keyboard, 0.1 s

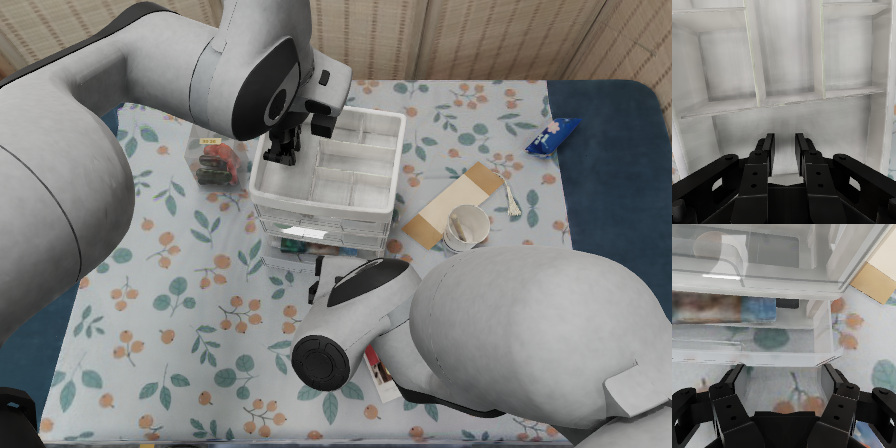R 26 838 236, 16 85 51, 99 -10 -13, 65. L -79 649 399, -2 100 1, -26 0 -97, 20. Camera 858, -1 92 39, 100 1 0

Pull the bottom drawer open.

R> a2 s13 x13
